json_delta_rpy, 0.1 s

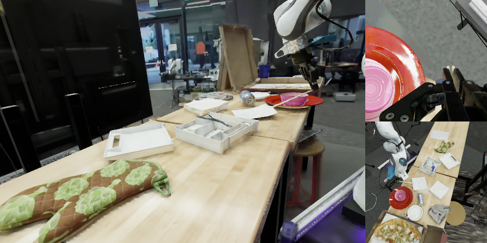R 323 -279 114, -30 -28 -91, -73 69 3, 9. Camera -75 581 276, 82 -47 -32, -52 -85 -9

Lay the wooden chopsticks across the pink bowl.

{"arm": {"position": {"x": -4.6, "y": -4.9, "z": 1.3}, "rotation": {"roll": 0.0, "pitch": 0.2, "yaw": -0.1}, "grip": 0.00}}
